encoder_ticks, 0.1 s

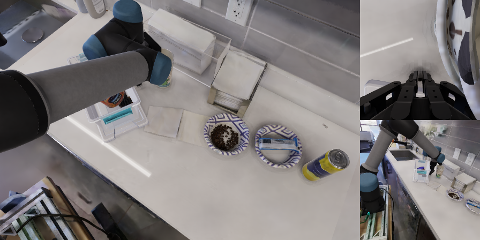R joints -170 -58 92 -120 -88 22, 598 252 24, -8 2 -100, -21 -98 0, 7. Camera 302 -206 725, 35 29 -89, 65 -76 0
116,1394,3093,684,1047,2299,7

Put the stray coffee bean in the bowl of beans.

115,1361,3055,754,1047,2298,0
